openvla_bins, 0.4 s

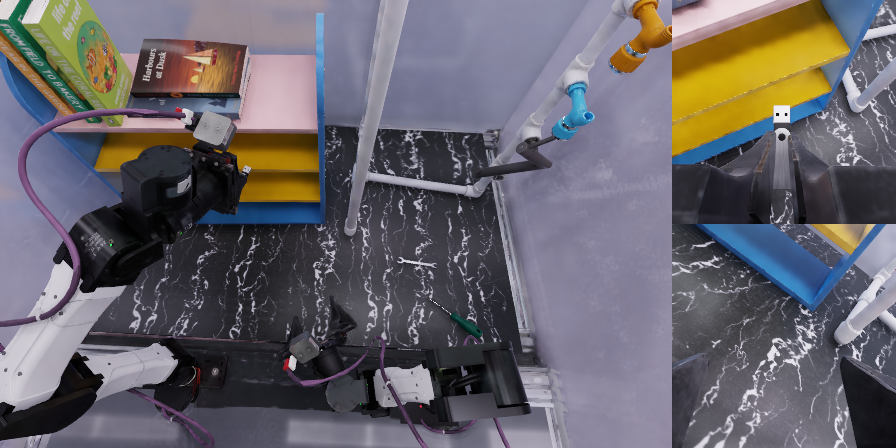R -50 193 756, -42 -82 39, 82 -53 -21, 96. L -170 -84 603, 33 -59 73, 93 35 -14, 12. Camera 903, 2 -44 -90

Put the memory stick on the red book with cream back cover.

128 128 128 128 128 128 248 97 81 86 153 128 105 0
